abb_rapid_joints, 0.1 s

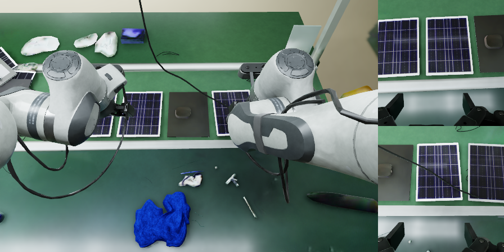R joints 19 7 -11 -132 -2 160 9, 608 -209 219, 37 -1 -93, 0 -100 1, 88. L joints -5 8 -1 -132 7 160 -11, 612 218 215, 37 -1 -93, -4 -100 -1, 88. Camera 115 -12 877, 57 -1 -82, -1 -100 0
T_ROB_R: MoveAbsJ [18.8,6.8,-11.5,-132.1,-2.5,159.8,8.6], vmax, fine, tool0;
T_ROB_R: g_MoveTo 88.2;
T_ROB_L: MoveAbsJ [-4.9,7.5,-0.5,-131.8,6.8,160.1,-10.6], vmax, fine, tool0;
T_ROB_L: g_MoveTo 87.8;

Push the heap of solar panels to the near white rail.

T_ROB_L: MoveAbsJ [-5.3,6.5,0.0,-132.8,7.3,160.6,-12.6], vmax, fine, tool0;
T_ROB_L: g_MoveTo 87.6;
